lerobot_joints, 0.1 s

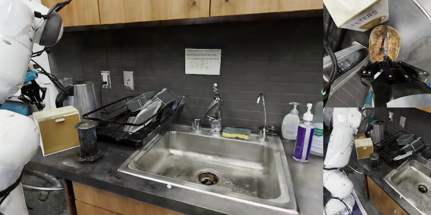R joints 19 32 47 -95 -41 110 31, 401 531 138, 22 -13 -97, -72 65 -25, 9. Camera -115 -497 422, 81 51 -29, 53 -85 -2
{"j1.pos": 19.3, "j2.pos": 32.2, "j3.pos": 47.4, "j4.pos": -94.5, "j5.pos": -40.8, "j6.pos": 110.4, "j7.pos": 30.9, "grip.pos": 11}

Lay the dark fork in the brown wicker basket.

{"j1.pos": 19.7, "j2.pos": 33.7, "j3.pos": 46.3, "j4.pos": -95.8, "j5.pos": -41.9, "j6.pos": 112.7, "j7.pos": 32.0, "grip.pos": 0}
